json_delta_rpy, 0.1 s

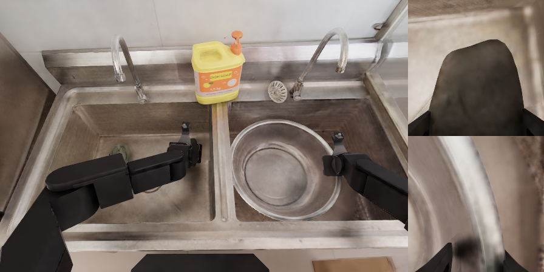R 448 -480 96, 33 -18 -93, -6 -98 17, 34. L 523 34 74, 47 -5 -88, -10 -99 0, 69. Camera 154 -41 836, 50 1 -87, -1 -100 -2

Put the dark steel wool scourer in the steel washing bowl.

{"right": {"grip": 0.29}, "left": {"position": {"x": -3.5, "y": -1.9, "z": 23.9}, "rotation": {"roll": 0.7, "pitch": -0.6, "yaw": -3.5}, "grip": 0.66}}
